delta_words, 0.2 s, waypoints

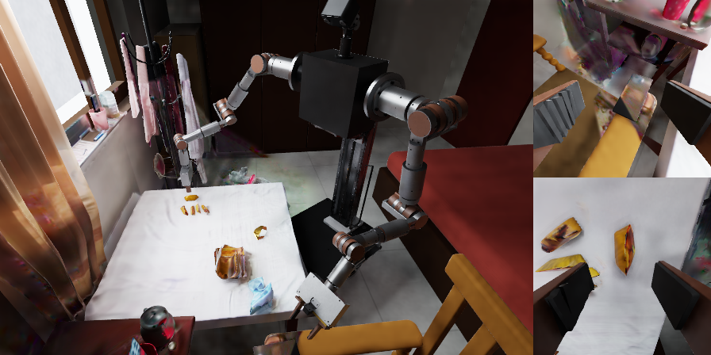R -456 1016 1382, 0 100 0, -9 0 100, 55. L 112 893 487, -59 67 -45, -60 0 80, 72. Base. Camera 1111, 0 56 83, 100 0 0

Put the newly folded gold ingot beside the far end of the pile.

done
